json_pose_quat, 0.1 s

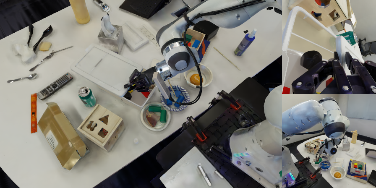R 517 182 123, 37 83 -42, 53 19 83, 20. Camera 151 400 896, 35 -28 -89, -63 -78 0
{"arm": {"position": [0.517, 0.182, 0.123], "rotation": [0.000, 0.343, 0.770, 0.537], "gripper": 0.020}}

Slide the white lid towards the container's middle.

{"arm": {"position": [0.522, 0.180, 0.124], "rotation": [0.002, 0.345, 0.769, 0.538], "gripper": 0.000}}
